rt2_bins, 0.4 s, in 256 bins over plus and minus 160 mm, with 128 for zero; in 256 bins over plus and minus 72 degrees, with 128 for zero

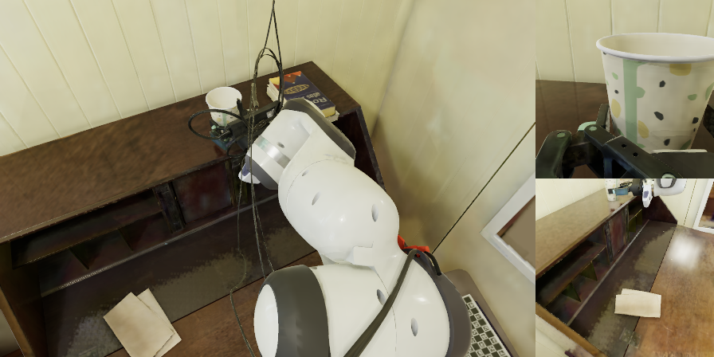R 829 -213 300, 98 20 -8, 20 -98 0, 87. Camera 148 -2 897, 57 -28 -77, -44 -90 0

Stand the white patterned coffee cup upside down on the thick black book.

0 128 128 148 128 128 128 32
